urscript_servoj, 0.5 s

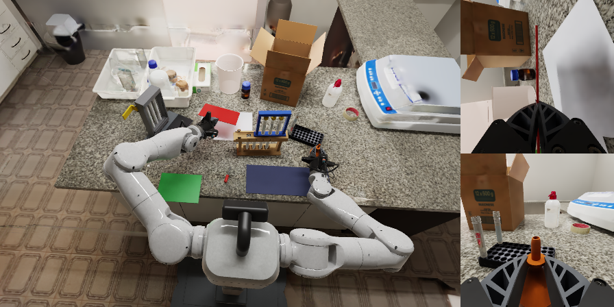R joints -64 -9 34 -116 73 -16 -44, 526 -355 93, 98 -13 -12, -13 -99 0, 17. L joints -28 -48 56 -92 -28 3 13, 641 151 125, 81 -44 -38, -35 15 -92, 3. Camera -166 30 1079, 54 3 -84, 8 -100 1
servoj([-1.1181, -0.1549, 0.5939, -2.0264, 1.2728, -0.2730, -0.7619]) # right
rq_move(207) # right
servoj([-0.4951, -0.8379, 0.9703, -1.6141, -0.4831, 0.0542, 0.2185]) # left
rq_move(246) # left

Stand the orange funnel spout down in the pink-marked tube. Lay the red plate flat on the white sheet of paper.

rq_move(255) # right
servoj([-0.3267, -0.9152, 0.8365, -1.5200, -0.5712, 0.0909, 0.2455]) # left
rq_move(255) # left
